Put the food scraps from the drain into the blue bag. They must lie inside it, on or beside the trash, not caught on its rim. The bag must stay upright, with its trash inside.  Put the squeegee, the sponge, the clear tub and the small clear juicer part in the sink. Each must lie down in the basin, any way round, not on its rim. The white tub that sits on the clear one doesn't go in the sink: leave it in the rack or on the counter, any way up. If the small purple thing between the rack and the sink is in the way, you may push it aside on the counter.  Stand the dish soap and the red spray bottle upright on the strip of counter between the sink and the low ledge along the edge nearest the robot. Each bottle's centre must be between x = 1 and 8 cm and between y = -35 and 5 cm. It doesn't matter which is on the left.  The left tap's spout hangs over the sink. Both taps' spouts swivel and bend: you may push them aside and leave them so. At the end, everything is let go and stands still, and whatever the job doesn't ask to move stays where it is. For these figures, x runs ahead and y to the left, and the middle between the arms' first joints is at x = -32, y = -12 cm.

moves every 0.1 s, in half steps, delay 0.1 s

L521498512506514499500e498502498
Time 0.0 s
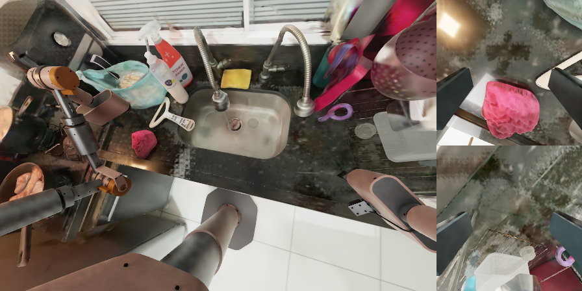C571 R569626250506596526438483577078e615595181 L372635319500600502588499547078e375615256

R503500495 L582490539519552494500e498502498
R503500495 L659484553534596486500e495506497
R501500496 L723478534540622479500e492508493
L746476492538624477500e492508493
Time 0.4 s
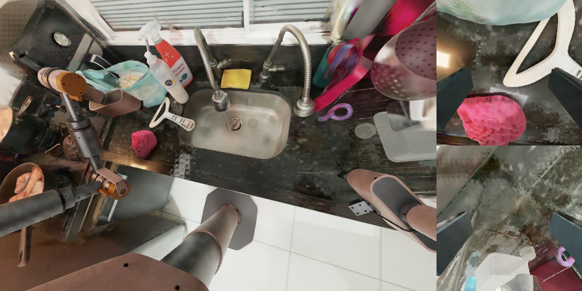C571 R569626250506596526438483577078e615595181 L400633326516597518598486486078e373616255

L721478455532606478500e494508493
L647484451519570485500e497506495
L562492476509528494500e500502500
L514494499
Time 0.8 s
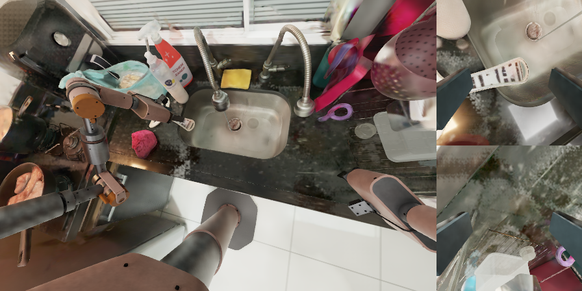C571 R569626250506596526438483577078e615595181 L431631318536591517575482436078e373618254

L503496503
L503494503
L503494503
L503494503
L502498502
hold
L511502504e503498503
L539514510502504500500e504494509
L573530516504508499500e505490515
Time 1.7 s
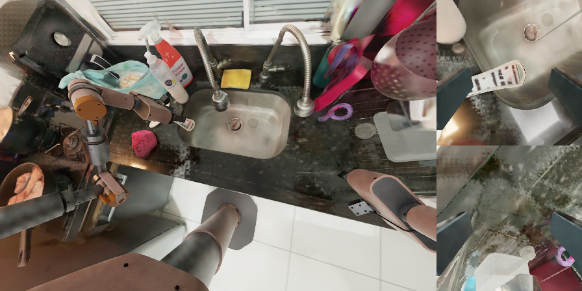C571 R569626250506596526438483577078e615595181 L434632320537591519575483436078e373617254

L602548518506510501500e509486521
L620568516509512502500e512482524
L625586511509514504500e514480526
L620600504512514506500e514476528
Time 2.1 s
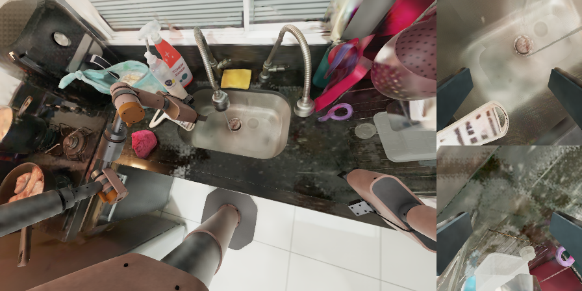C571 R569626250506596526438483577078e615595181 L457645324538590521570487429078e375614259

L607606501512514506500e514476528
L584610500512514506500e514478526
L560604503513512505500e513480522
L540592503512510506500e510482518
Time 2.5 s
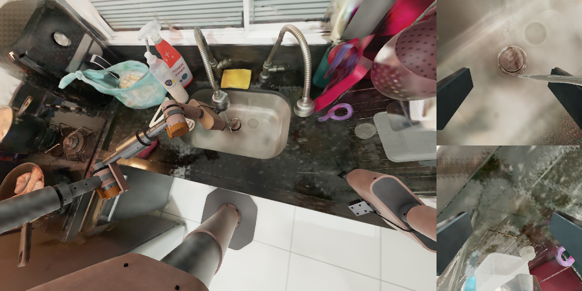C571 R569626250506596526438483577078e615595181 L477666324538589525563495423078e377610263

L524570505509508504500e509486514
L512542506507504503500e506492509
L502516502e503496503
hold
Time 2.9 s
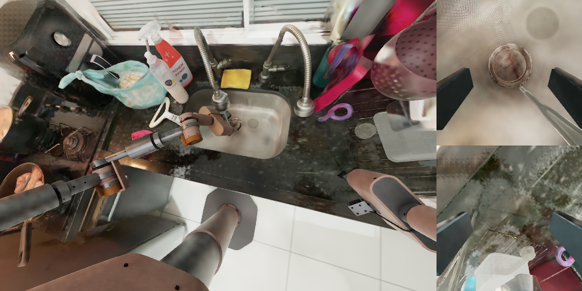C571 R569626250506596526438483577078e615595181 L479676324537589528561500421078e379608265

hold
hold
hold
L505510503500500500488
L508522508500500500488
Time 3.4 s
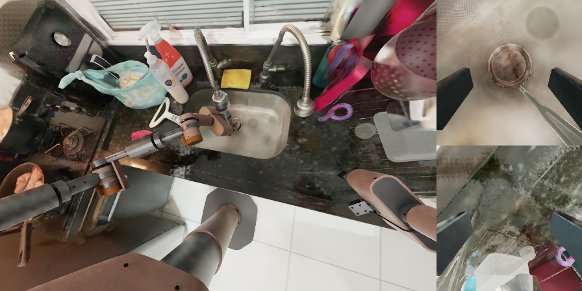C571 R569626250506596526438483577078e615595181 L480676325537588528561500421071e379607265

L508528510498500500495
L510526508
L510526508e524498488
L510526508e526498488
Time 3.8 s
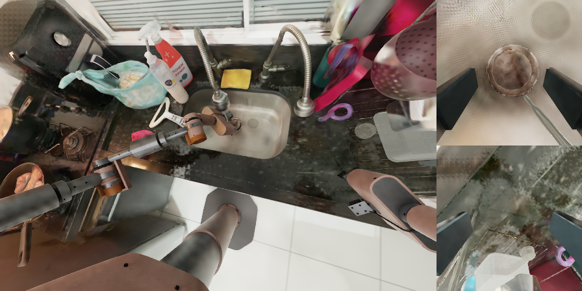C571 R569626250506596526438483577078e615595181 L481681327537589528561500420068e383606265

L510524508
L510524506
L507518505
L505508503500500500460
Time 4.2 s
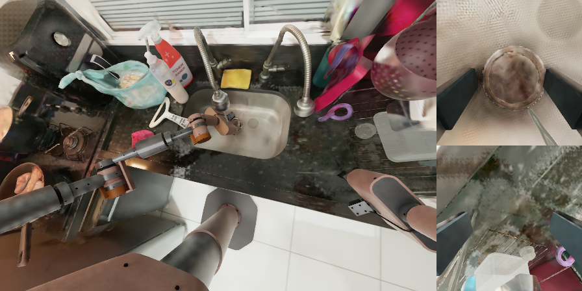C571 R569626250506596526438483577078e615595181 L483686328537589528561500421068e386606264

L500502500500500500460
L500500500500500500476
L500500500500500500490
L500500500502500500490
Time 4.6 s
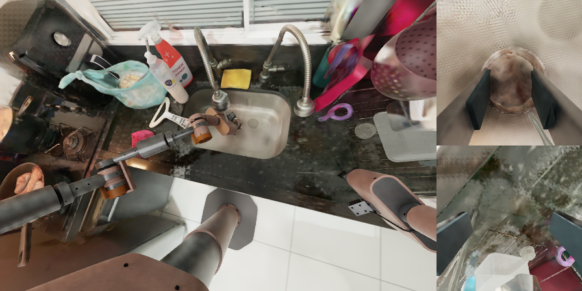C571 R569626250506596526438483577078e615595181 L483686329537589528561500421035e387605264

L500500500500500500490
L500486500
L500476500
L502470500
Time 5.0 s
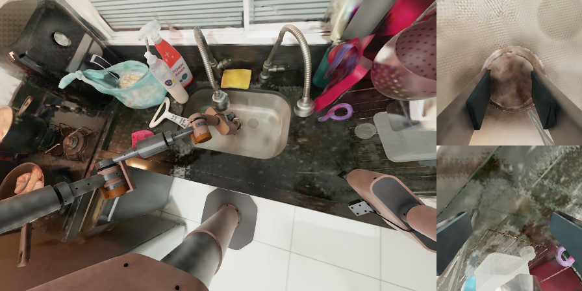C571 R569626250506596526438483577078e615595181 L483684328537589528561500420035e387605264

L502470500
L500470500
L500470500
L500474500
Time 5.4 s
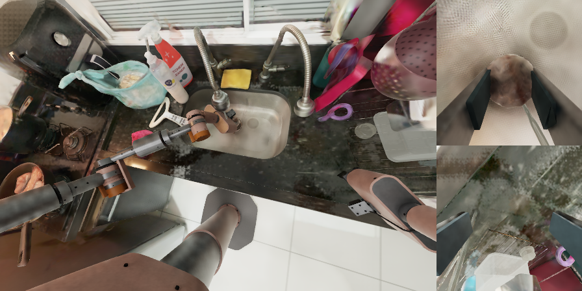C571 R569626250506596526438483577078e615595181 L484678328537589528561500421035e386605265

L500486502
hold
hold
hold
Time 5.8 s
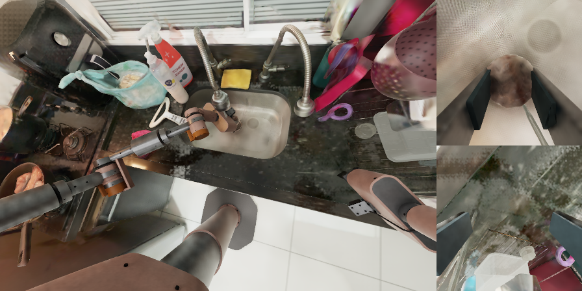C571 R569626250506596526438483577078e615595181 L484676328537589528561500420035e384605266

hold
L494494501500502500490e493500504
L481476506500508502490e475498516
L462450513500516502490e454492531
L446422514500524500490e431484542
L430400507500532500490e413474552
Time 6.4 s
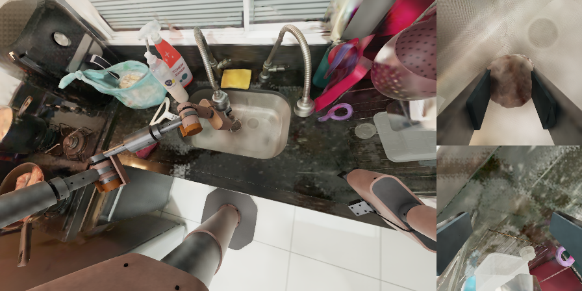C571 R569626250506596526438483577078e615595181 L477667330539589523551500414035e376602271

L420384489500542502490e400464555
L410374471503550503490e393456555
L403372452503554503490e392450549
L397380435505556505490e394446540
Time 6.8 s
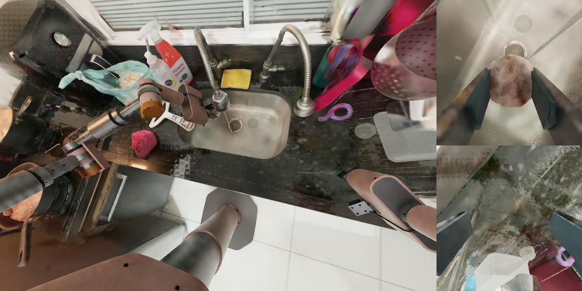C571 R569626250506596526438483577078e615595181 L460643323543590509517501402035e357595281

L400392428505556505490e403446532
L408412428506550507490e417450523
L425436441505538505490e438460514
L453462463503524503490e461476507
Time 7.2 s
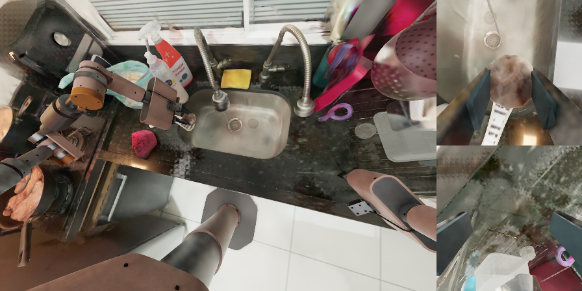C571 R569626250506596526438483577078e615595181 L442624309541591497482505402035e341586286

L479486486500510502490e484490503
L496496499
hold
hold
